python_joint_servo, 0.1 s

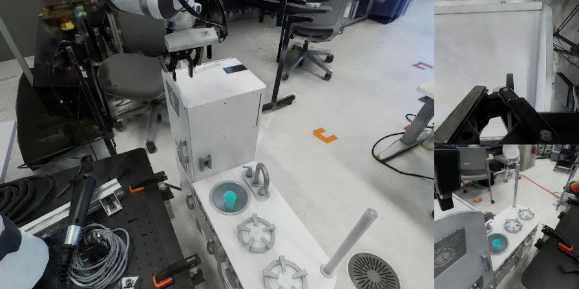R joints -4 25 43 -114 -17 135 -45, 495 382 453, 0 12 -99, -100 -4 -1, 50. Camera 320 -346 865, 27 67 -70, 93 -37 0
arm.servo_j([-0.070, 0.438, 0.745, -1.982, -0.298, 2.360, -0.786])
arm.gripper.move(0.050)

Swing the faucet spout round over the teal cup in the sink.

arm.servo_j([-0.093, 0.432, 0.758, -1.971, -0.269, 2.341, -0.809])
